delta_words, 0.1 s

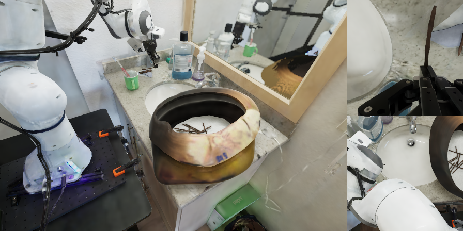R -88 484 925, 19 98 10, -49 0 87, 4. Camera 565, 2 69 72, 100 -3 0

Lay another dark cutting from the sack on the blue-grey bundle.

R left 12 down 14 away 40 tipright 1 close 3
